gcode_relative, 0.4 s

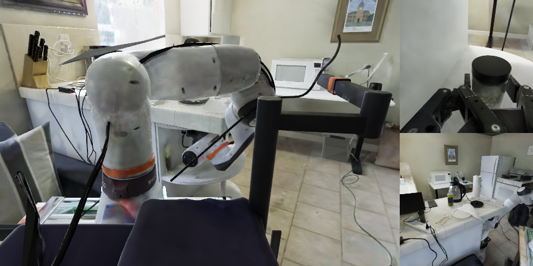R 668 -200 -258, 94 -25 -24, -26 -97 0, 50. Camera -473 -164 239, 94 1 -35, 1 -100 0

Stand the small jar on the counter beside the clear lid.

G91 G1 X-0.1 Y-0.2 Z-0.5 A0.1 B-0.1 C0.0 S3.0
